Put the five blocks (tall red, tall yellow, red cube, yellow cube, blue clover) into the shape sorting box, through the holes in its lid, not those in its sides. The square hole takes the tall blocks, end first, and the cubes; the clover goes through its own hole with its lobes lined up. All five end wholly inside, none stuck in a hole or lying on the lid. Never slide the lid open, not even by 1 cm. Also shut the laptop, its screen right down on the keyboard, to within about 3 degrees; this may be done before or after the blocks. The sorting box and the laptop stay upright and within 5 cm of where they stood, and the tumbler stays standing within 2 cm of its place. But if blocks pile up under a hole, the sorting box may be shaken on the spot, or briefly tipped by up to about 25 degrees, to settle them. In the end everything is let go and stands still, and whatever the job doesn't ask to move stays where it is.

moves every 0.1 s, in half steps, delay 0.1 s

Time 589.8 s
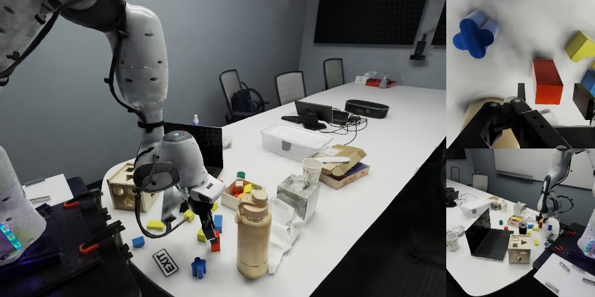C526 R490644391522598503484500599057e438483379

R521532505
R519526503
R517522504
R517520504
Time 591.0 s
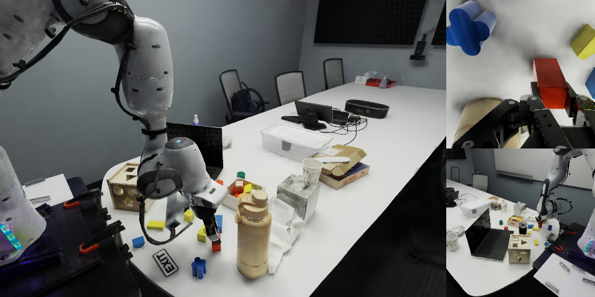C526 R492647391524597504484500599029e440487380

R498506500
R498506500
R496506501
R496506501
R492496501
R488486502498498502490
R473458508499492504490
R457432512499486504490
R433400524497474507490
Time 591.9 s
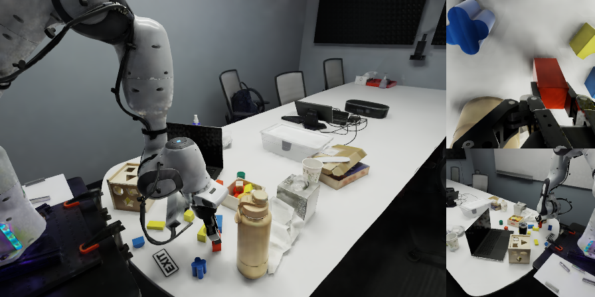C526 R492646392524597505482499598029e439485379

R411370531495466511490
R420386521495472511490
R407382527493468511490
R394384535493464511490
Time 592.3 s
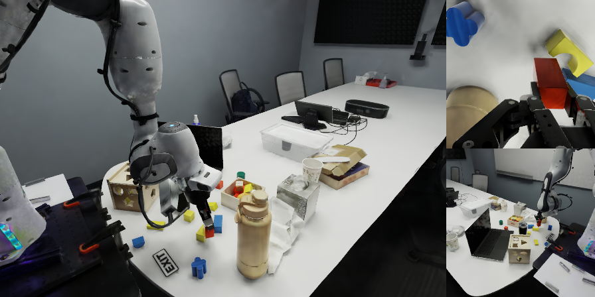C526 R485635398521597508469499595029e432475379

R387394540492462513490
R387402544492462511490
R395408541493464511490
R420430521493474509490
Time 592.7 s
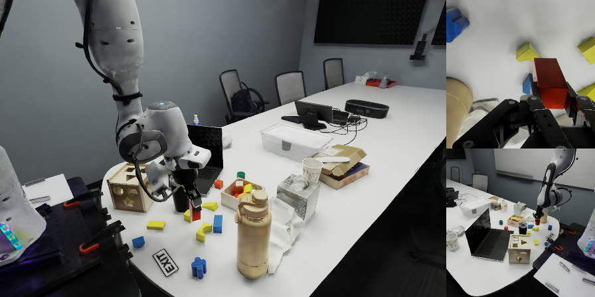C526 R473624407516598509453499588029e421465379

R422436519493476507490
R420438521493474507490
R412438533493470507490
R428446520493476507490
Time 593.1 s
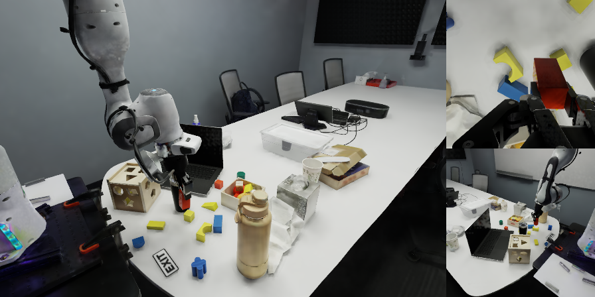C526 R464619413512599509443499582029e413459380

R426444523493476507490
R425444527493474507490
R416444534493470507490
R429450524495478505490
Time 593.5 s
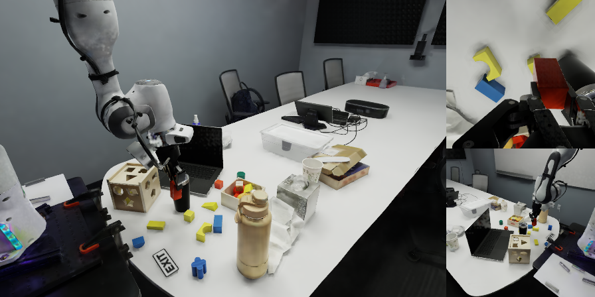C526 R456615420509599508434500575029e407455380

R425452525493476505490
R421454527493474505490
R414452536493472505490
R431458524493480505490
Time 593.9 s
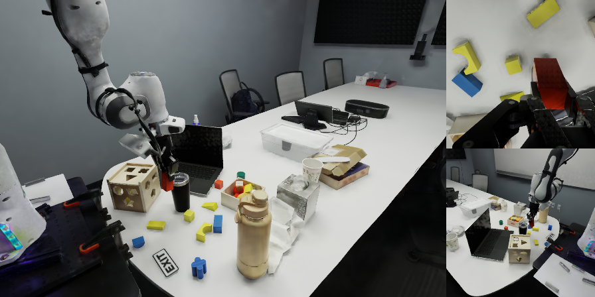C526 R448611428506600507425500566029e401453380

R427460527493480505490
R425460529493478505490
R417460540491474505490
R433464528492480503490
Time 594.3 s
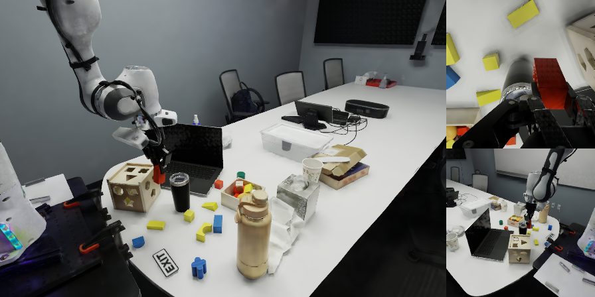C526 R439609435503600506418499557029e397451381

R436466531492480503490
R434468534492478503490
R427468543490474503490
R442470531492480501490
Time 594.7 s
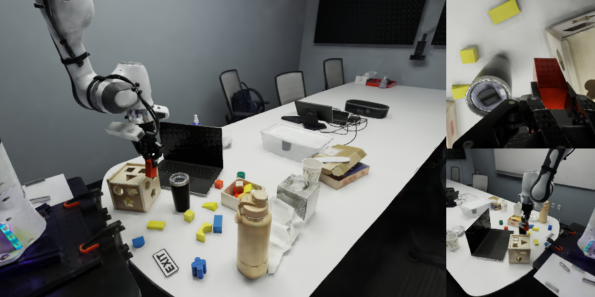C526 R430607442501600504412499547029e394451382

R440472533490480501490
R438476535490478501490
R430478544488474502490
R444480532490482501490
